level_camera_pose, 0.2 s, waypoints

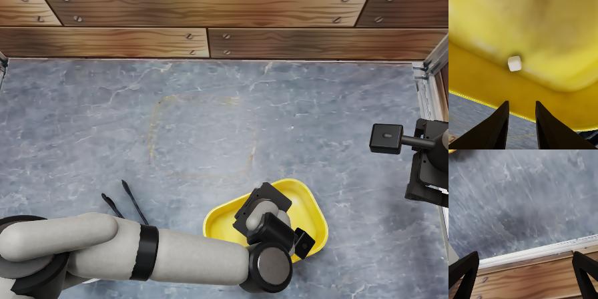R 315 570 157, 0 100 -1, 31 1 95, 89. L 35 692 112, -19 95 24, -61 8 -79, 25. Camera 777, -3 94 33, 100 3 0
R579642289500600499531501595089 L509673278481595524439508421025

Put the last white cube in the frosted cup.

L510677279481595524439508421027
